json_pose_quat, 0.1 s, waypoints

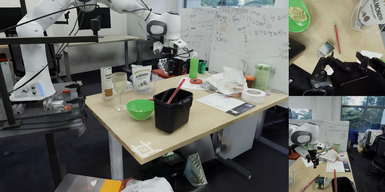R 729 -89 179, 5 14 -99, 37 92 15, 89. Camera 189 -1250 561, 29 88 -39, 95 -31 0
{"arm": {"position": [0.729, -0.089, 0.179], "rotation": [0.013, 0.191, 0.979, 0.072], "gripper": 0.089}}

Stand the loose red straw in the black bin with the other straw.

{"arm": {"position": [0.773, -0.100, 0.115], "rotation": [0.030, 0.124, 0.992, 0.015]}}
